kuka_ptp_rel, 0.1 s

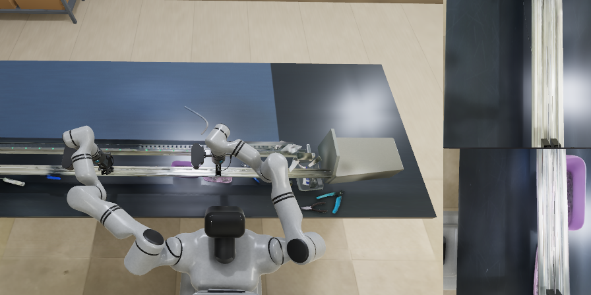R joints 103 101 -123 -40 -98 -97 145, 361 22 126, 0 0 -100, 100 0 0, 1. L joints -46 -59 94 35 113 99 -254, 368 501 127, 5 0 -100, 100 0 5, 5. Camera -95 26 1254, 45 -2 -89, 0 -100 2

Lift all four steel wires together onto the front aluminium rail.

R: PTP_REL {A1 -0.40, A2 0.17, A3 -0.16, A4 -0.25, A5 -0.18, A6 0.35, A7 0.06}
R: GRIP(0.0)
L: PTP_REL {A1 0.37, A2 -0.33, A3 0.01, A4 0.35, A5 0.03, A6 -0.37, A7 -0.22}
L: GRIP(2.4)
